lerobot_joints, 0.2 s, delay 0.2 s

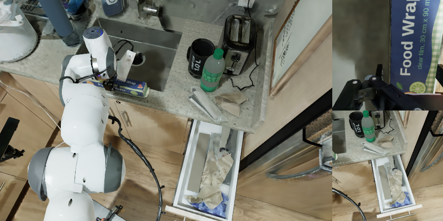R joints 19 53 15 -64 -16 118 -69, 695 362 34, 7 1 -100, -97 -22 -7, 79. Camera 274 -125 942, 39 20 -90, 46 -89 0
{"j1.pos": 18.6, "j2.pos": 52.7, "j3.pos": 15.0, "j4.pos": -64.5, "j5.pos": -15.6, "j6.pos": 118.3, "j7.pos": -69.2, "grip.pos": 90}

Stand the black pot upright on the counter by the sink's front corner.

{"j1.pos": 17.8, "j2.pos": 49.0, "j3.pos": 15.6, "j4.pos": -64.6, "j5.pos": -14.2, "j6.pos": 115.1, "j7.pos": -68.7, "grip.pos": 100}
